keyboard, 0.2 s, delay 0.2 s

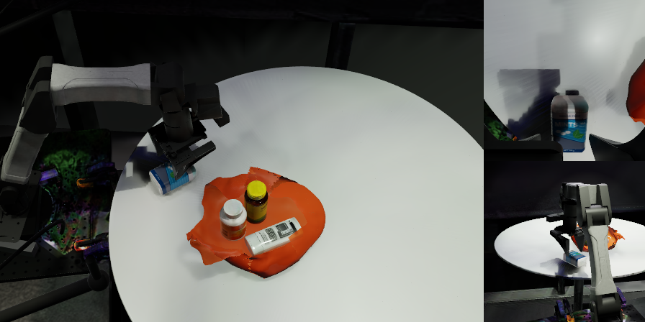R -153 1116 797, 6 100 7, 55 2 -83, 74. Camera 1172, 1 81 59, 100 -1 0

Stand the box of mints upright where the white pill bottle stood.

> d1 f6 w1 j1
